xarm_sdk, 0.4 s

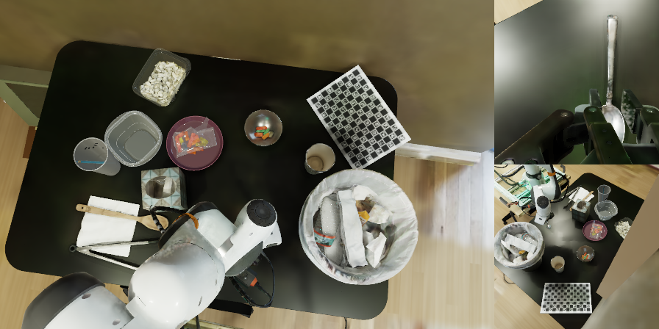R 306 -196 61, -32 14 -94, 41 91 -1, 26. Camera 340 -230 1188, 21 5 -98, 20 -98 0
arm.set_servo_cartesian([305.9, -196.2, 61.4, -179.7, -20.5, 155.7])
arm.set_gripper_position(246)

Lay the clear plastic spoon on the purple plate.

arm.set_servo_cartesian([299.8, -185.8, 27.1, -179.8, -19.7, 155.8])
arm.set_gripper_position(249)
